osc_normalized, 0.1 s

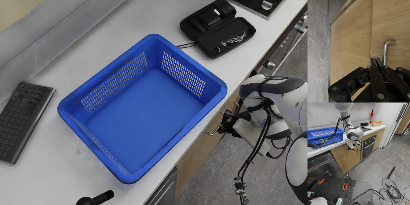R 584 8 -120, 10 56 -82, 50 69 53, 0. Camera 146 204 851, 49 5 -87, 3 -100 -4

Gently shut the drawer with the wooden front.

[0.011, 0.014, 0.001, 0.003, -0.007, 0.002, 1.00]
